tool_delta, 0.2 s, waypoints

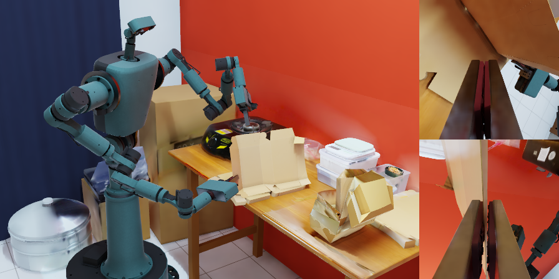R 101 759 1633, 68 -15 72, -69 23 69, 2. L 160 589 1813, 16 82 -55, -30 -48 -82, 0. Camera 843, 0 34 94, 100 0 0

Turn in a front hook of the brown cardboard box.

R501496498504497508498 L489509502500501495500
